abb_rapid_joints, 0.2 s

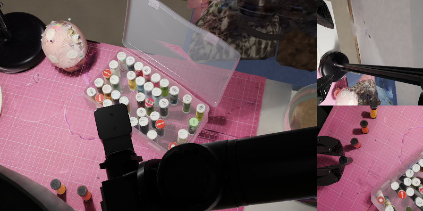R joints -79 -49 129 -142 -119 7 -69, 169 -115 74, 13 6 -99, 44 -90 0, 16. L joints 20 10 28 -154 -14 75 -55, 376 337 235, 78 -22 -59, -27 -96 0, 92. Camera 40 -198 865, 37 10 -92, 22 -98 -1
T_ROB_R: MoveAbsJ [-78.8,-49.3,128.8,-142.3,-118.6,6.8,-68.6], vmax, fine, tool0;
T_ROB_R: g_MoveTo 16.1;
T_ROB_L: MoveAbsJ [19.7,10.3,28.4,-153.8,-14.3,74.6,-55.3], vmax, fine, tool0;
T_ROB_L: g_MoveTo 92.4;

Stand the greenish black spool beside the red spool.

T_ROB_R: MoveAbsJ [-78.2,-48.9,129.0,-141.4,-118.1,6.8,-68.1], vmax, fine, tool0;
T_ROB_R: g_MoveTo 8.8;
